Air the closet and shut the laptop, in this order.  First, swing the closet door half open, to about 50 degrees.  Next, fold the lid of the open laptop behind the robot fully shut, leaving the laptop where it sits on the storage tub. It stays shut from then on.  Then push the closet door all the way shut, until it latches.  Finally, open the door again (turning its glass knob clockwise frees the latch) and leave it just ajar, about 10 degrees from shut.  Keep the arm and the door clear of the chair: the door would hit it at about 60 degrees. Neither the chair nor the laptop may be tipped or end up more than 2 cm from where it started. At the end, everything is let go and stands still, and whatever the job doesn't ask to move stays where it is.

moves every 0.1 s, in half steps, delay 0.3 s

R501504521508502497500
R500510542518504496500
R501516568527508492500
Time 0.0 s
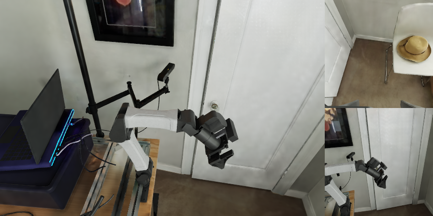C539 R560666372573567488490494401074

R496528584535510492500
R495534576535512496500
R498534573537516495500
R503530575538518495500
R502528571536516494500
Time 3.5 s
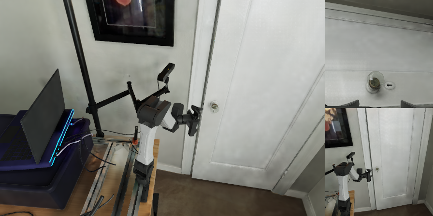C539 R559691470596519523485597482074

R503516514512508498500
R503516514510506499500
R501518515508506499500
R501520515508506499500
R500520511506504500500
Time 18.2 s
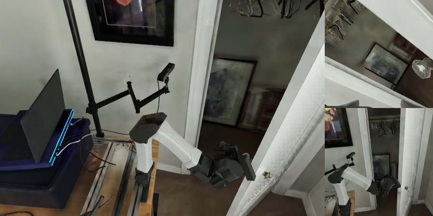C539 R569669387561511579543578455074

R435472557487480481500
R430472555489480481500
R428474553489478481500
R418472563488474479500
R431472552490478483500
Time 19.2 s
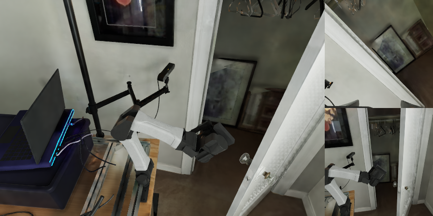C539 R550661408542514589568560458074

R422464538493478479500
R412458544493474475500
R426456537494478477500
R427454532496478476500
R423454529496476476500
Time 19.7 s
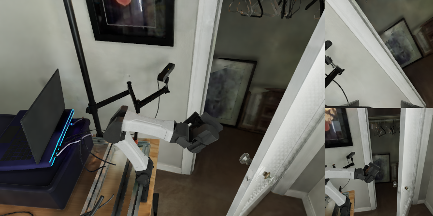C539 R537658417530515594578552466074

R410452534496472476500
R423456528496478478500
R421452522498478477500
R418452521499478479500
R408448522498474477500
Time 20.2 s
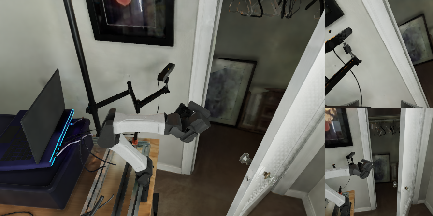C539 R525652425516515598588543479074

R421454517499478479500
R421454511499480479500
R419454510498478482500
R407448512498474482500
R422454507500478481500
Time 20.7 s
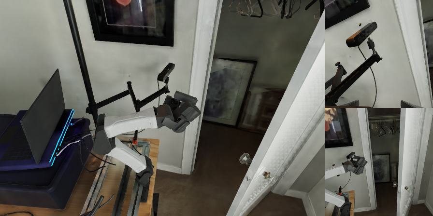C539 R512645431502515599594534493074

R422456500500478483500
R418456497500478483500
R406450498500472483500
R424460495501480485500
R424458489501478485500
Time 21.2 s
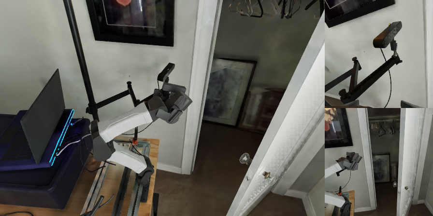C539 R499638434487516598596527509074

R421458486500476487500
R412454487499472485500
R407454482499468485500
R407458478498468488500
R419462476499472490500
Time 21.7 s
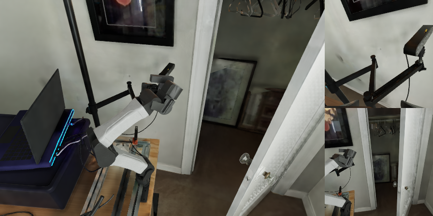C539 R485631436470518594594520526074

R419464469497472491500
R418466466497470491500
R427468467497474491500
R430472463497474491500
R428474460494472489500
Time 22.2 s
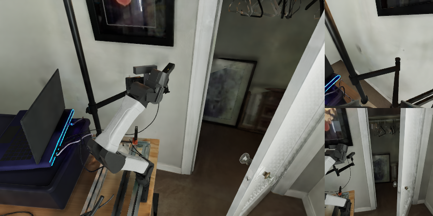C539 R468623435449521583586512550074

R440478464495476491500
R440478458496476489500
R439480454498474488500
R448484455499478490500
R451484452500476489500
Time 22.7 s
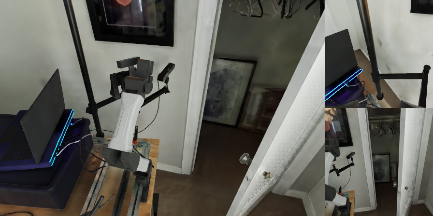C539 R453617431431526568572509569074

R449484446502476487500
R455486450502478489500
R460488448502478489500
R471492453504484488500
R465490449504478488500
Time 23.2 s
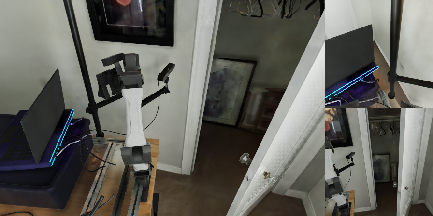C539 R438615426419532549553505585074

R483492459504488492500
R494494466504494492500
R497494467504494492500
R492492460504490494500
R496492465505492496500
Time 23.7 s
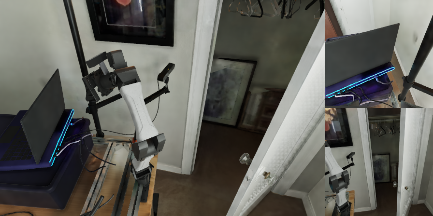C539 R429615420415538536539501592074

R501492468505494496500
R502492470505496496500
R503490471503496497500
R505490473504496499500
R508490474504496499500
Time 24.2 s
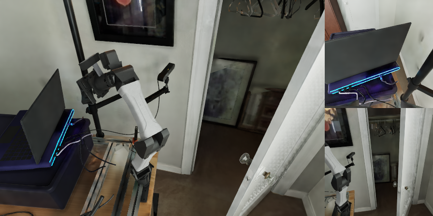C539 R424615416414541530532498595074

R511490477
R514488480
R515488484
R517490481
R517490481
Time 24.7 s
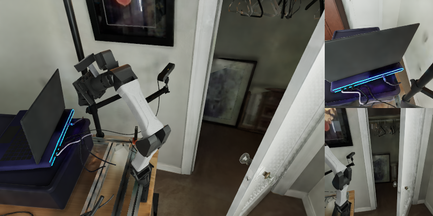C539 R422615414414542527529497596074

R517490481
R515490482
R512492485
R509494488
R504496494
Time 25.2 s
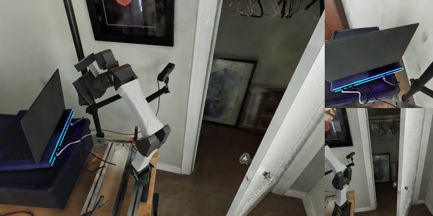C539 R423615414414543528529497596074

hold
hold
hold
R499502503
R499502503
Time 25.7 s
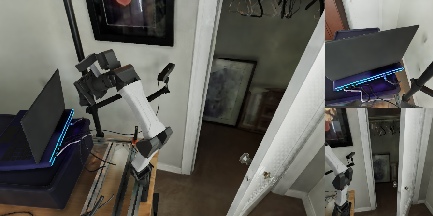C539 R424613411413541528529496596074

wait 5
R477506512502504506460
R456508524504508511460
R431508537506512517460
R418494550509518524461
R423478553513520529483
R421470552513520531500
R417466549512518534500
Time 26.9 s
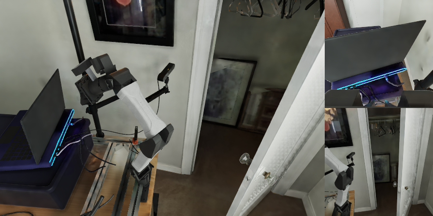C539 R418619413413542527529497596010

R412466546511516532500
R405470544508514529500
R400472542507512525500
R422476532505508521500
R434474523504506518500
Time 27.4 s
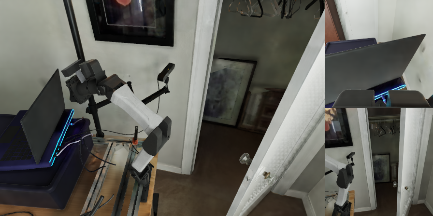C539 R403619419411530534535496594000

R440474515503502516500
R434470506502500512500
R434466505501496508500
R429460502500496506500
R423460500499494504500
